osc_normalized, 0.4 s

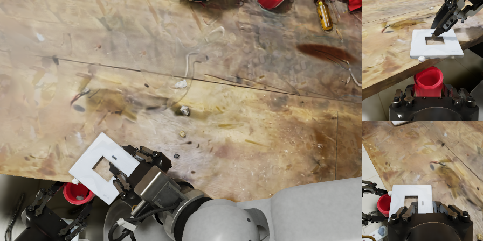R 313 207 13, 39 43 -82, 77 -63 3, 30. L 256 273 -63, 59 -49 -64, -64 -77 0, 54. Camera 289 203 847, 10 -12 -99, -2 -99 12

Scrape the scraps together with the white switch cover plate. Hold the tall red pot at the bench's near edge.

[-0.030, 0.029, 0.009, 0.000, 0.000, 0.000, 1.00, 0.005, 0.035, -0.001, 0.000, 0.000, 0.000, 0.69]
